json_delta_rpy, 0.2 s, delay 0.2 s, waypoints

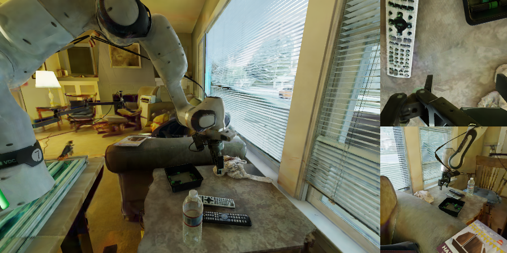R 657 134 117, 11 2 -99, 12 99 3, 81. Camera 362 -472 520, 24 93 -28, 97 -25 2

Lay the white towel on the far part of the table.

{"arm": {"position": {"x": 61.2, "y": 106.4, "z": -10.0}, "rotation": {"roll": -1.0, "pitch": -8.0, "yaw": 14.6}, "grip": 0.99}}
